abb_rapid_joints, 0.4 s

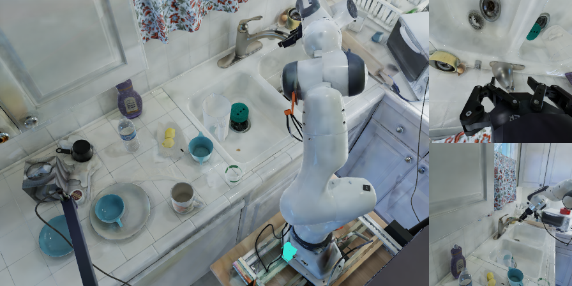R joints -28 43 -23 -81 68 127 -95, 642 -491 393, 63 15 -76, -22 98 1, 88. Camera -115 473 1461, 42 -33 -85, -61 -79 0
MoveAbsJ [-28.3,42.6,-22.9,-80.8,67.9,126.6,-95.2], vmax, fine, tool0;
g_MoveTo 87.6;

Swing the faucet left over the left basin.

MoveAbsJ [-21.9,37.7,-22.5,-92.1,72.6,138.1,-95.1], vmax, fine, tool0;
